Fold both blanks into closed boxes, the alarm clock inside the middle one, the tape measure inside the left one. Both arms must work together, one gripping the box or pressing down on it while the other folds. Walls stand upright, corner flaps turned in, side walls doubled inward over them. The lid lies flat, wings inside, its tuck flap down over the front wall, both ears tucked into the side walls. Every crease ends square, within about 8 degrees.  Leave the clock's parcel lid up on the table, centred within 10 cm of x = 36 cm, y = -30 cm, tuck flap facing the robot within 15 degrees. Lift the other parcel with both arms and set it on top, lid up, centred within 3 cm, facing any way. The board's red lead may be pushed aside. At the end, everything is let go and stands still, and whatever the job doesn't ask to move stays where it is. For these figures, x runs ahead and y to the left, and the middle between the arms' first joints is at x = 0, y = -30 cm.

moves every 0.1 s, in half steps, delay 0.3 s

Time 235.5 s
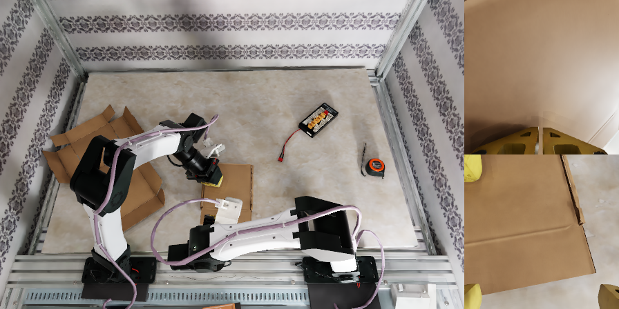C560 R495716324519573566597495477069 L487725355557578474572437469000

R453518529506498506500 L494518503502496505500
R456518527506498506500 L494516503501494507500
R457516525508496506500 L494516503501494507500
R461514522508496506500 L494516503502496505500
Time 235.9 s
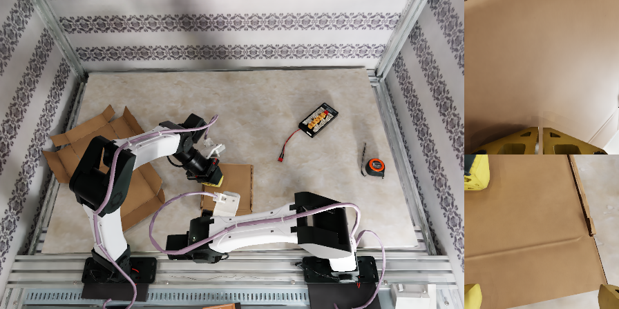C560 R493716328518574565597495478069 L487725355558577474571437469000

R465512515508498506500 L494516503502496505500
R468510510508498506500 L494516503502496505500
R468510505508498506500 L494514503502496505500
R467512503508496506500 L495514504502496505500
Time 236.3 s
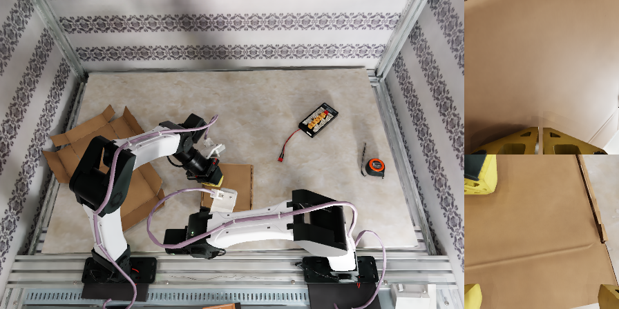C560 R492717330518574565598495478069 L487725355558577474571437469000

R467510503508496506500 L494514503502494505500
R467512503509496505500 L494514503502494505500
R469512504509496505500 L494514503502496505500
R468510505509498505500 L494514503502496505500
R469510506508498506500 L494514503502496505500
R469510506508498506500 L494514503502496505500
R475508505506498506500 L494514503502496505500
R480504503504498505500 L494514503502496505500
R487500500 L494514503502496505500
